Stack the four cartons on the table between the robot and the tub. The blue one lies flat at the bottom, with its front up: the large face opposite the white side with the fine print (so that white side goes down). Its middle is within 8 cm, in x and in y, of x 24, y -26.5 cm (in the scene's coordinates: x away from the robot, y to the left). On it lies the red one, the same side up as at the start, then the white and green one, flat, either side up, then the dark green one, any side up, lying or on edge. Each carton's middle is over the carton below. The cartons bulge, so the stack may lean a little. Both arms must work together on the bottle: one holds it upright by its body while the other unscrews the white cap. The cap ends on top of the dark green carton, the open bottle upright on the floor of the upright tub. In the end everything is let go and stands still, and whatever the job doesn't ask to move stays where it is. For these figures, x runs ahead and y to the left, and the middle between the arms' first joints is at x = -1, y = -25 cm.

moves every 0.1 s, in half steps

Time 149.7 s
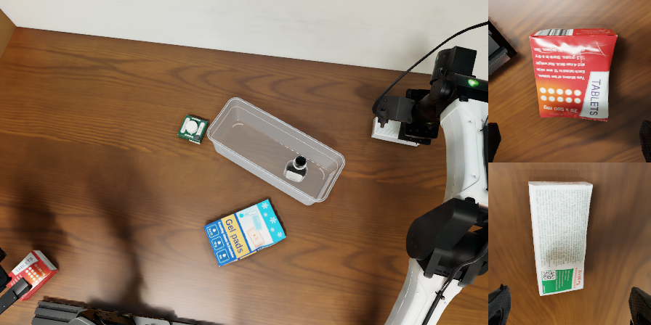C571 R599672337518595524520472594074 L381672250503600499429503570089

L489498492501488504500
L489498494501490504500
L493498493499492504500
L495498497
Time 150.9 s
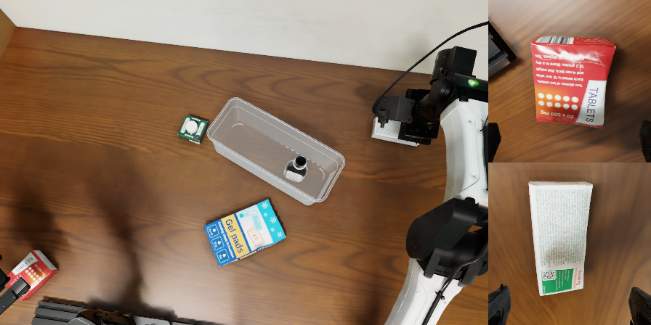C571 R599672337518595524520472594074 L380672250502600498425502566089

hold
hold
hold
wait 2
L502512498
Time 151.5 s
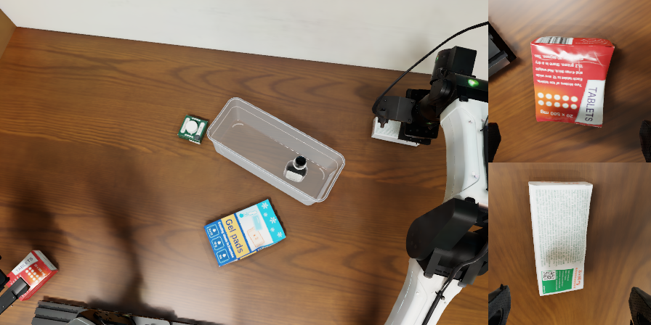C571 R599672337518595524520472594074 L379672250500600499425501566089

L501522496496502503500
L505550491490502503500
L512572486484502504500
L516584486484500502500
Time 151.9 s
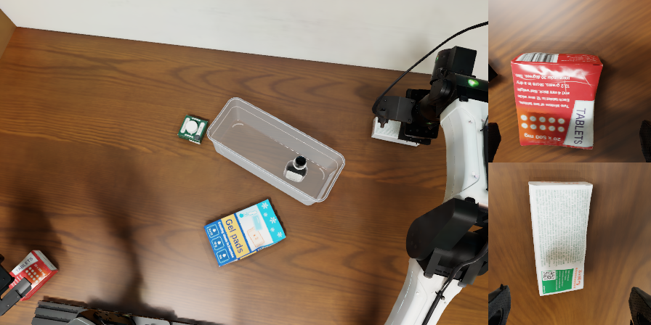C571 R599672337518595524520472594074 L376678249492600498425495566089

L518588487483500496500
L521574489485500492500
L521556491489502492500
L521536493491502493500
